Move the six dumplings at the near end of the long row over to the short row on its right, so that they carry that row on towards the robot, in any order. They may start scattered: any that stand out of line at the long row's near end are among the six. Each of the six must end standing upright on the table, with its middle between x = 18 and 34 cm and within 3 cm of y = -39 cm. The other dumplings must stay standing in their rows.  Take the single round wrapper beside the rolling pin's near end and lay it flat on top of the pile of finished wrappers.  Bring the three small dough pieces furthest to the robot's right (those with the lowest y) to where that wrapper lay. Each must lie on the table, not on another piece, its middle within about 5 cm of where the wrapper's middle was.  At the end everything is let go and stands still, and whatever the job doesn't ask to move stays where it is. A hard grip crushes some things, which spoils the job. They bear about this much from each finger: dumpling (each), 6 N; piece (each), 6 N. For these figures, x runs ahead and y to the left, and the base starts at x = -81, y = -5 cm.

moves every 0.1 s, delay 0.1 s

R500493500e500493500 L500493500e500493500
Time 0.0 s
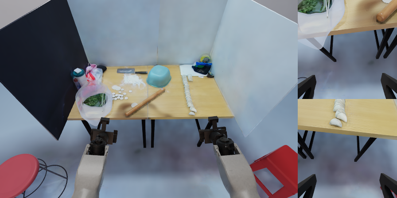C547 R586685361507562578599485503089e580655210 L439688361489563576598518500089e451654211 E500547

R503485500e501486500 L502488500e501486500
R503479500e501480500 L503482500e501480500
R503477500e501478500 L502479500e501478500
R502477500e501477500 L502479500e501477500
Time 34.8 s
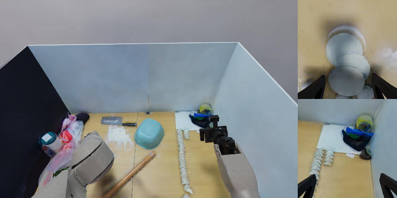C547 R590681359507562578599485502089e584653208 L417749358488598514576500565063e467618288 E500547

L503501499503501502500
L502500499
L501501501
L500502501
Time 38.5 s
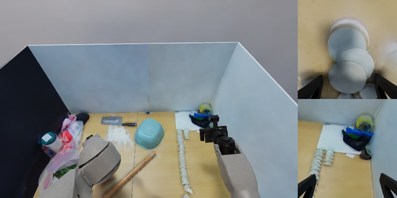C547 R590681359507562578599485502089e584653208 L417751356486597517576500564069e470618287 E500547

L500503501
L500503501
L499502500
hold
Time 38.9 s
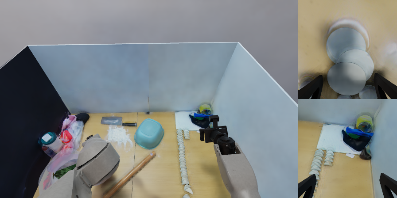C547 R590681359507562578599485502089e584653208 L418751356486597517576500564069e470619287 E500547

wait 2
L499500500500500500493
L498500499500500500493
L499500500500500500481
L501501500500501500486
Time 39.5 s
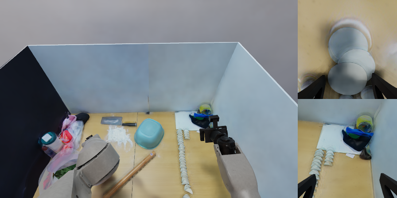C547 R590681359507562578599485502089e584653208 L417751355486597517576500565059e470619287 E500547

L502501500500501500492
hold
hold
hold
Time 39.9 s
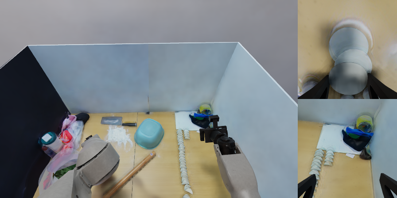C547 R590681359507562578599485502089e584653208 L417751355486597517576499565051e470619287 E500547

L501500500
L501499500
L501497501
L502495503
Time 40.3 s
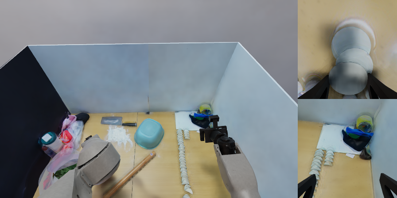C547 R590681359507562578599485502089e584653208 L416751354485597517576500565051e470618287 E500547

L502494505
L502494506
L502496508
L500497508
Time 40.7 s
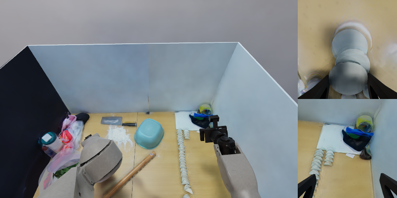C547 R590681359507562578599485502089e584653208 L416749356485597517576500565051e472617288 E500547

L499499507
L498500508
L495500506
L494501504
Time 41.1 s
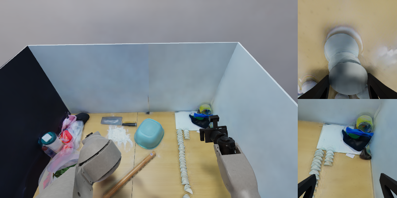C547 R590681359507562578599485502089e584653208 L417748359485597518577500563051e470617288 E500547

L497501502
L498501502
L499502500
L499502500
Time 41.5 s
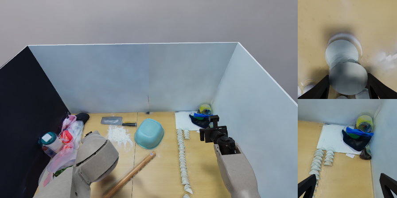C547 R590681359507562578599485502089e584653208 L416747360485597518577500564051e469617288 E500547

L499502499
L499502499
L499502499
L499502499
L500502499
L501502500
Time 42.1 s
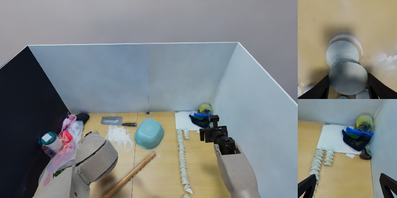C547 R590681359507562578599485502089e584653208 L416747360486597518577500564051e468617288 E500547

L501502500
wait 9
L499502500
L498502500
L496504500
L494505501
L494506500
L494506499
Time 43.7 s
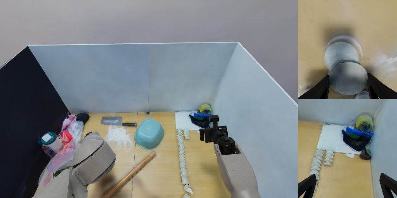C547 R590681359507562578599485502089e584653208 L415749360486597518577500564051e466618287 E500547

L497506499
L499505500
L499504501
L499504501
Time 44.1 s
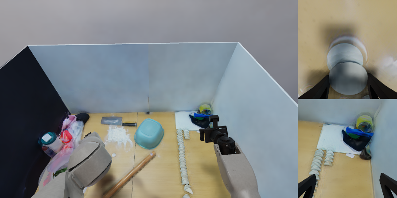C547 R590681359507562578599485502089e584653208 L415750360486597517577500564051e463620286 E500547

L498503501
L497502500
L498501500501500500514
L499501501501500500514
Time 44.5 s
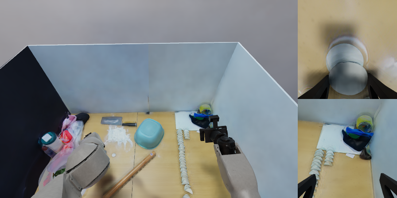C547 R590681359507562578599485502089e584653208 L415751360486598517577500564052e462620285 E500547

L499501501500500501510
L499500502
L502501502
hold
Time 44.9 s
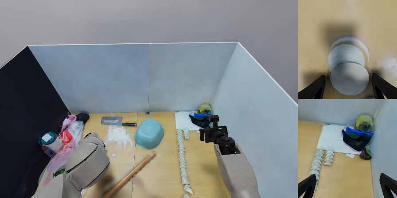C547 R590681359507562578599485502089e584653208 L414751360485597517577500564063e462620285 E500547

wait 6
L499501500
L499500500
L499497500
L498495500
L501491502
L503489504
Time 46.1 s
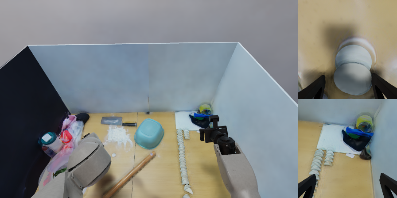C547 R590681359507562578599485502089e584653208 L412749359485597517576500565063e464619287 E500547

L507489502500503499500
L508490500499505499500
L511494494498509500485
L516498492498513499485
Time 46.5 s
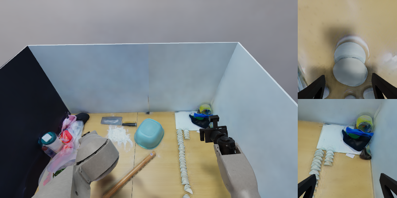C547 R590681359507562578599485502089e584653208 L414745358487597518581500559057e470616288 E500547

L519501488497517499491
L520501485496518498500
R500498500 L517502482494519498500
R499498501 L511501490496511499500
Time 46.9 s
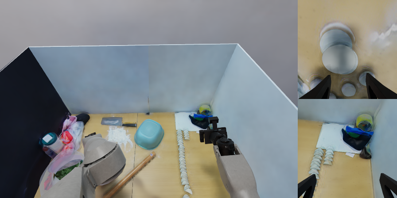C546 R584678362507563578599485503089e579647211 L413742358492598517592500540047e468613289 E500547

L505501495498503500500
L502500498
L502499498
L501499498
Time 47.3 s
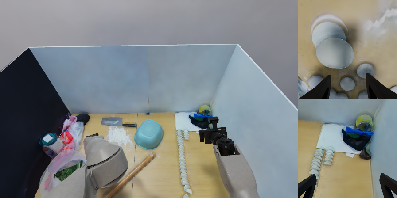C546 R584678362507562578599485503089e579647211 L415742357493599515594501534047e469614288 E500547

L501499498
L502499499
hold
hold
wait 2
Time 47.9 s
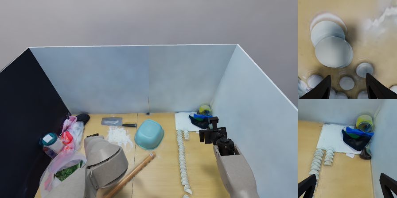C546 R584678362507562578599485503089e579647211 L415743356494599515594501534047e469614288 E500547

hold
L500498500
L500496501
L500490505498502499500
L500484509496503498500
L498478514495505498500
L496472520495505498500
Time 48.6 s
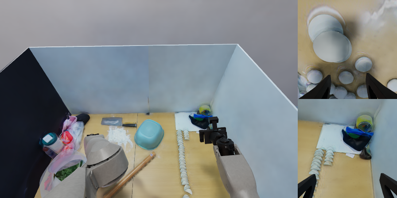C546 R584678362507562578599485503089e579647211 L417741355496600509595501531047e469613288 E500547

L494473520495505498500
L493477516496504498500
L493485510e490487510
L494490506e494488509
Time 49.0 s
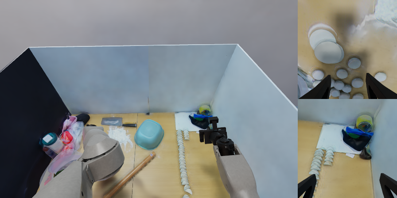C546 R584678362507562578599485503089e579647211 L416733361500600501597500525047e466610292 E500547

L496493505
L496495504
L497496503
L497496503
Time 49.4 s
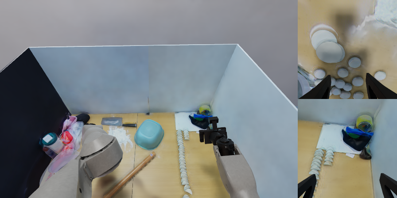C546 R584678362507562578599485503089e579647211 L417732362500600502597499525047e465608293 E500547

L497496503
L497496503
L497497502
L498498501
L499498500
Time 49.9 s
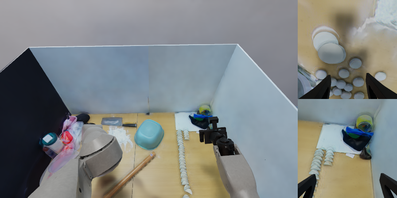C546 R584678362507562578599485503089e579647211 L416732362500600502597499525047e465608293 E500547

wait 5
L500499500e498499500
L500500502e494500499
L499503504500502500500e490503497
L498505504e484505495
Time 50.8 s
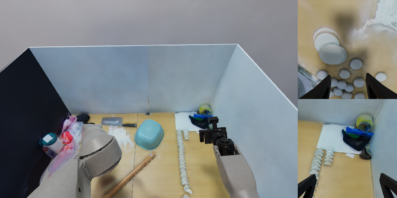C546 R584678362507562578599485503089e579647211 L416731364500600503597499524047e464608293 E500547

L496507502500502500500e481506493
L494510500500503501500e478508491
L494511501500503501500e473509489
L496510502501503500500e469509488
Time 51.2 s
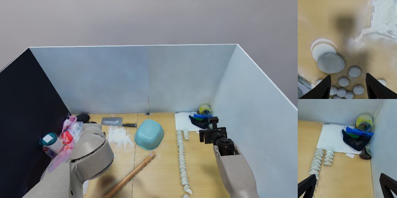C546 R584678362507562578599485503089e579647211 L416733367499600504598500520047e457610291 E500547

L496509501501504500500e468509486
L496509499501505501500e465509485
L498509496500505500500e461508483
L499508494500506500500e459506482
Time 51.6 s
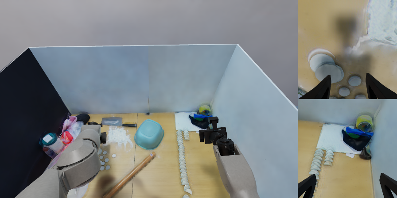C546 R584678362507562578599485503089e579647211 L416736370499600507599500514047e446614286 E500547

L501506492500506500500e456504480
L501503490501508501500e450504476
L504500490502508499500e444505471
L497498483502508501500e446505467
